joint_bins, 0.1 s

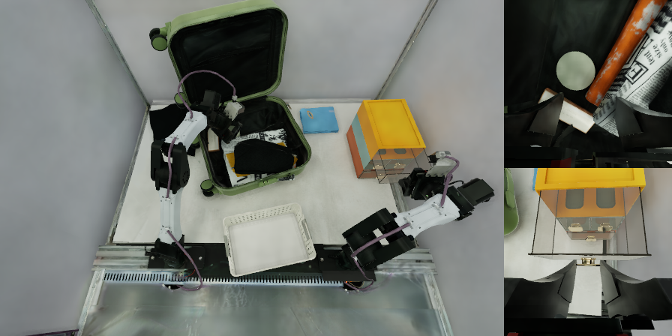R joints -67 69 56 -44 -55 -50, 222 -494 192, 87 7 -48, 6 -100 -3, 39. L joints -14 129 111 -43 18 31, 506 143 82, 38 -42 -83, -76 -65 -1, 83. Camera -161 2 956, 49 3 -87, 1 -100 -3

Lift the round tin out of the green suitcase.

126 128 129 124 127 124 0 128 129 127 130 128 128 254
